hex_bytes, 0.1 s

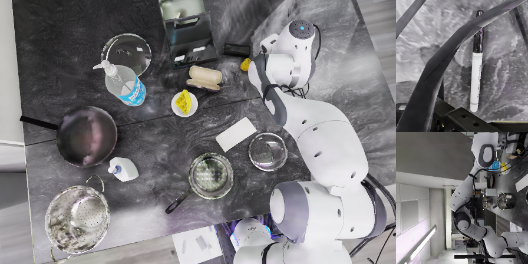R 284 863 365, 4 100 2, -24 2 -97, 90. Camera 935, -2 99 15, 100 2 0

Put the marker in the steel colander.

8187F68127FC7F4815000
